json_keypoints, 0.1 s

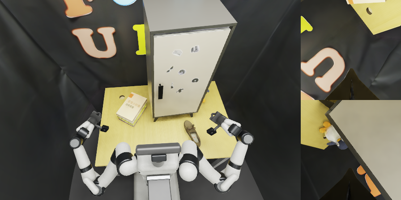R 294 -380 433, 77 16 -62, 29 77 56, 0. L 355 370 415, 85 -17 -50, -30 63 -71, 0. Camera -195 23 1364, 56 0 -83, -4 -100 -3
{"right": {"points": [201.6, -398.2, 507.0, 291.3, -387.3, 427.3, 297.1, -371.8, 438.5]}, "left": {"points": [253.8, 390.2, 475.9, 352.5, 376.0, 408.4, 358.4, 363.4, 422.6]}}

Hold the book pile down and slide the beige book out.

{"right": {"points": [204.4, -406.8, 493.3, 293.8, -394.7, 413.6, 299.9, -379.7, 425.2]}, "left": {"points": [266.9, 394.1, 464.3, 364.8, 380.1, 395.6, 371.6, 368.6, 410.5]}}
